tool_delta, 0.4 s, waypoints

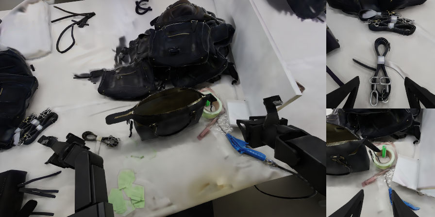R 263 427 195, -18 67 72, 97 0 24, 43. L -413 590 152, -76 57 31, 38 0 92, 71. Base. Camera 675, -1 87 49, 100 1 0

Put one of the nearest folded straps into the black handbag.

R500500500500500500501 L450491548501500503502 B500500500
